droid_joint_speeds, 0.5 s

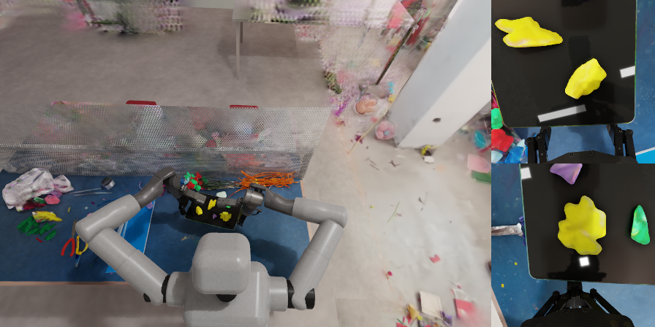R joints 101 33 -103 -107 78 66 24, 336 -16 159, -5 25 -97, 98 -15 -9, 0. L joints -124 53 133 -99 -34 20 -69, 404 245 165, -4 -16 -99, -98 22 0, 72. Camera -98 -42 1300, 57 0 -82, 4 -100 2

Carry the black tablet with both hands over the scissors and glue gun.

[0.12, -0.21, -0.13, 0.10, 0.29, -0.10, -0.18, 1.00, -0.04, 0.11, 0.06, 0.05, 0.08, -0.14, -0.08, 0.00]
